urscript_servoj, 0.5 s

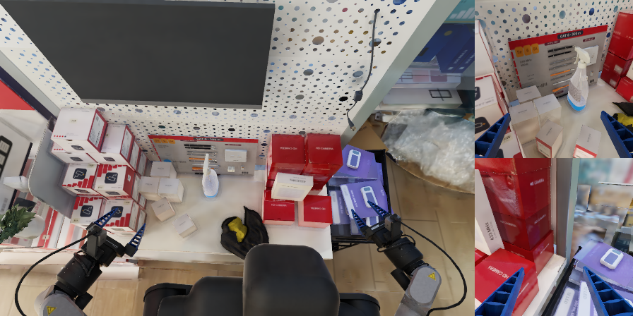R joints 18 -28 -40 -106 76 -63 19, 349 -380 193, 84 46 -30, 48 -88 0, 67. L joints 25 23 68 -123 -66 -82 -38, 244 400 320, 87 -41 -26, -43 -91 1, 101. Camera 78 55 1200, 41 2 -91, 5 -100 0
servoj([0.3106, -0.4901, -0.6962, -1.8438, 1.3240, -1.1078, 0.3293]) # right
rq_move(86) # right
servoj([0.4449, 0.3949, 1.1924, -2.1439, -1.1462, -1.4329, -0.6564]) # left
rq_move(0) # left

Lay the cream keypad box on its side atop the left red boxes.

servoj([0.1975, -0.5348, -0.5514, -1.7980, 1.3598, -1.1578, 0.2995]) # right
rq_move(229) # right
